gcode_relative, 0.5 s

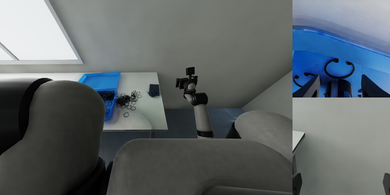R 592 -210 149, 99 -1 -11, 1 -99 16, 89. L 352 363 30, 19 12 -97, -46 89 1, 45. Base. Camera 64 59 477, 71 1 -71, 0 -100 -1

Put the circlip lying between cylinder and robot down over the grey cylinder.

T2 G91 G1 X1.4 Y2.0 Z-1.7 A0.0 B-0.1 C0.1 S45.9
